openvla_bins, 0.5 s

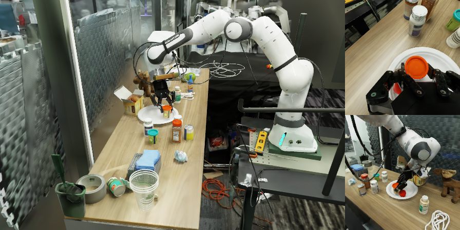R -29 -25 1552, 27 96 -10, -88 20 -43, 50. Camera 769, 0 -88 -48

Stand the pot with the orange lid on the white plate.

128 128 128 128 128 128 30
